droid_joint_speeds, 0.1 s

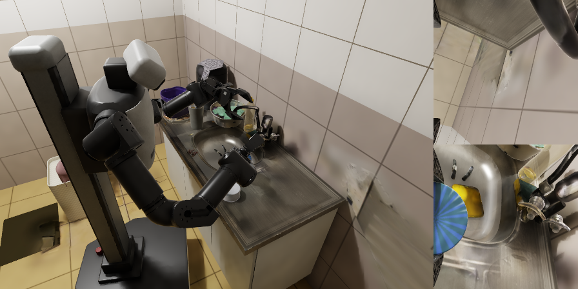R joints -42 -31 44 -100 -85 53 -13, 486 56 128, 33 72 -61, 60 -66 -46, 73. L joints -9 26 12 -114 152 24 61, 528 191 293, 70 -64 -32, 38 -4 92, 92. Camera 228 -883 936, 11 79 -60, 99 -13 0

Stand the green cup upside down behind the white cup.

[-0.31, -0.18, 0.39, -0.32, 0.58, 0.26, -0.40, 0.65, 0.00, 0.00, 0.00, 0.00, 0.00, 0.00, 0.00, 0.00]
